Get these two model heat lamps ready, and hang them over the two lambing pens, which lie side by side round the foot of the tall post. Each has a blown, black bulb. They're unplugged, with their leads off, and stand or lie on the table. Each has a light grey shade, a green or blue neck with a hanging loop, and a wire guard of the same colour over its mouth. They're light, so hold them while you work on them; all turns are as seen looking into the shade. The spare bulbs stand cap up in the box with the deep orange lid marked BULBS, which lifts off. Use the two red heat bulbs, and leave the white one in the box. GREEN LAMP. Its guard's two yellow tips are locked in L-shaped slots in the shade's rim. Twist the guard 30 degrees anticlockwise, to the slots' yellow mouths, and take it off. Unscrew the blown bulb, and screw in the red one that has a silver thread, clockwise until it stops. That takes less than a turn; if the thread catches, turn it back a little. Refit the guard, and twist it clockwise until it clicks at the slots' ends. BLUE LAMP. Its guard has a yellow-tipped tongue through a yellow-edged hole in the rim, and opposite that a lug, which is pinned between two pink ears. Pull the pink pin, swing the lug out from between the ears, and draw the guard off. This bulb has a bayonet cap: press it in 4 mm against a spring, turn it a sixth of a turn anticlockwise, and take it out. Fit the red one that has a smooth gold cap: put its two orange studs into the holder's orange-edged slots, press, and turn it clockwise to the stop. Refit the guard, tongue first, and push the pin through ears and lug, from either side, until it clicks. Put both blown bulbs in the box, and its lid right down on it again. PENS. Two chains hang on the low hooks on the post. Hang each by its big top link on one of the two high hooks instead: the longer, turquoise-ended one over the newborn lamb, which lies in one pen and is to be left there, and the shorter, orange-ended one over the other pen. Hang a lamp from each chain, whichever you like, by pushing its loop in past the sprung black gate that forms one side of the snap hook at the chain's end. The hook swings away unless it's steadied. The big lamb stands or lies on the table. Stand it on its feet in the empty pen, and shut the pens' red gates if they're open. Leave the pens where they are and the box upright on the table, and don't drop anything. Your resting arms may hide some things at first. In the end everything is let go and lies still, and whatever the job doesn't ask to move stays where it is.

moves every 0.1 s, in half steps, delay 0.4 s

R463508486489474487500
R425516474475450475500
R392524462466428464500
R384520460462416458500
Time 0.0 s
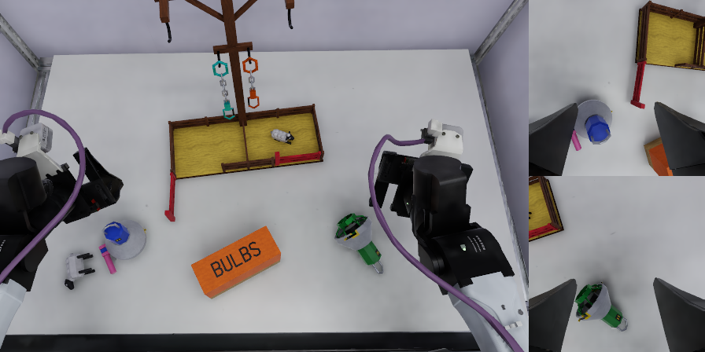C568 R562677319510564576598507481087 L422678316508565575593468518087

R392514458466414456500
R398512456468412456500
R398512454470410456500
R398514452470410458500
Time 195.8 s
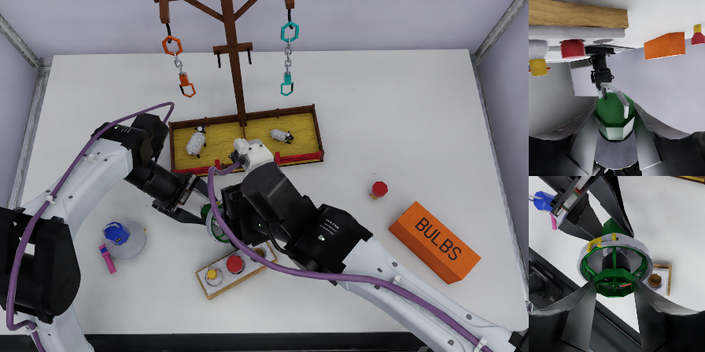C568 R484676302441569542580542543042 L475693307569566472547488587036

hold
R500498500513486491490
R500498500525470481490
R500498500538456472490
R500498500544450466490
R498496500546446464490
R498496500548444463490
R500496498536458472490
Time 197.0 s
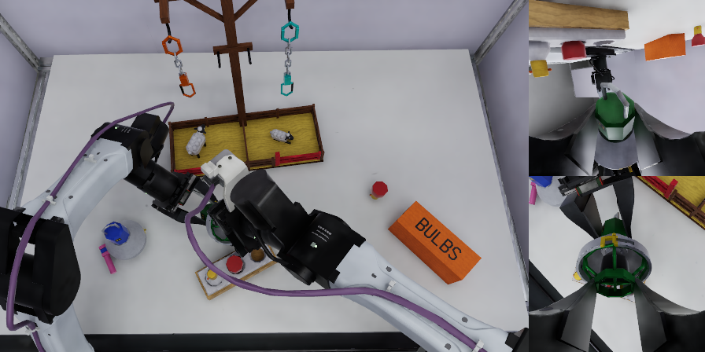C568 R483676301441569542567512573042 L475693307569567472548488587036

R525474491
R533464484500500498490
R541456476
R537460474
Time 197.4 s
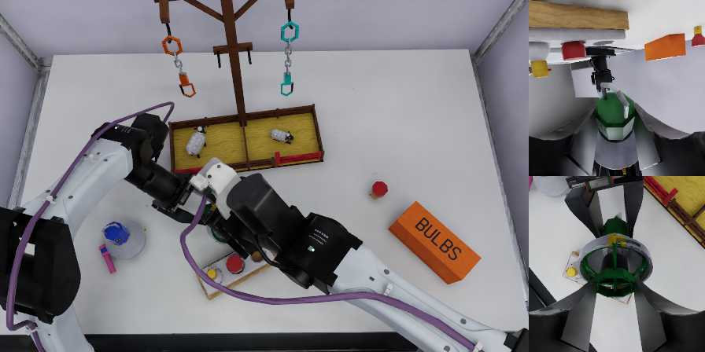C568 R483676301441569542562505578042 L475693307569567472548488587036

R531466478 L496506502
R523476483 L492510504502500506490
R517482489 L492512504502500506490
R510478495 L492510504502500506490
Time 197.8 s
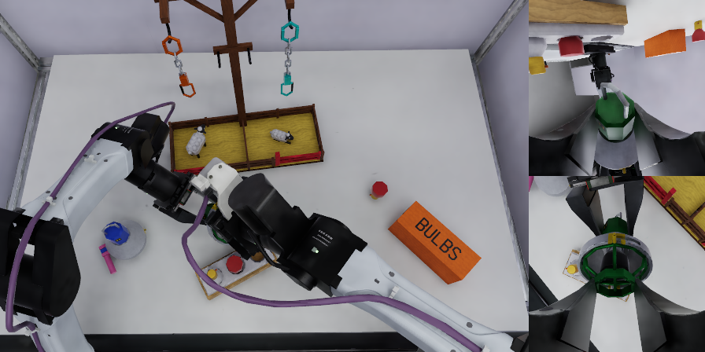C568 R484674300441569542562505579042 L476692307570565471548487587036

R506474496 L494510504
R504472498502502506490 L496506502
R502474500502502506490 L498504502
R500482502
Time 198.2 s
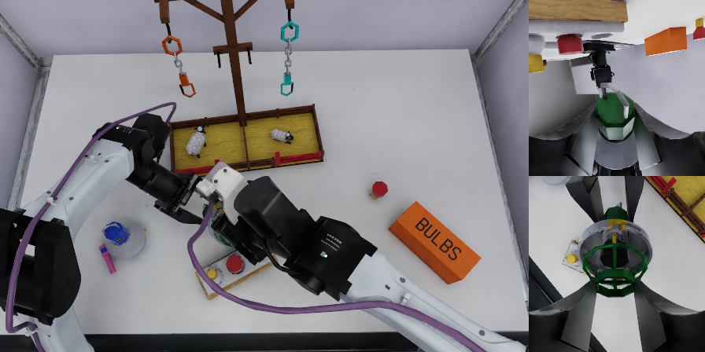C568 R487674298443571541561504579042 L476692306570565471548487587036

R500496502
R498506500
R498506498
R498506498
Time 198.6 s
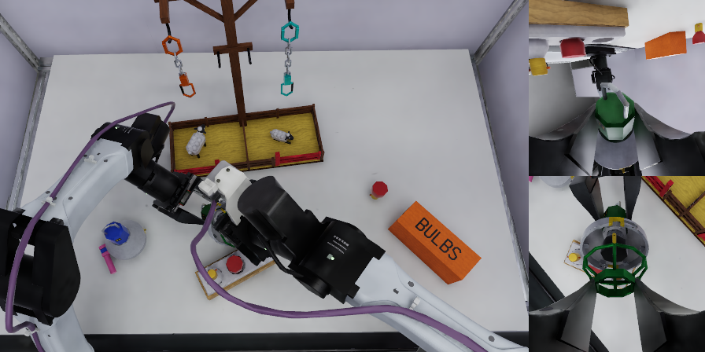C568 R488671297442570542561504579042 L476692307569567472548487587036

R498506498
R498506500
R498506500
R498506500
R498506500
R500506500
R500506500
R500506500
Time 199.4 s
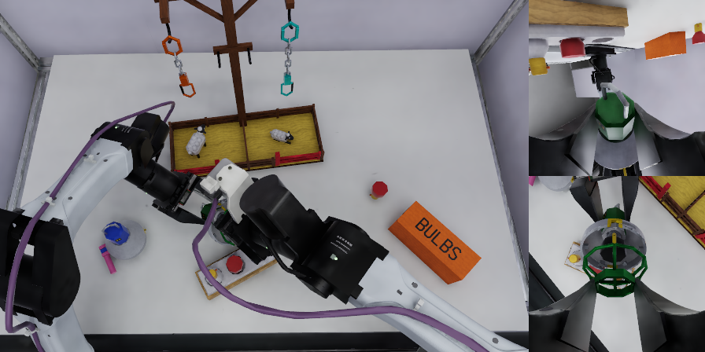C568 R488670298441569542562504579042 L476692307569567472548487587036

R500506500
R500506500
R500506500
R500506500
R528512492494504492490
R559518485489508485490
R583556486477514475490
R599588487470520466490
R607610482462522462490
R610622474458524460490
R612624468454526457490
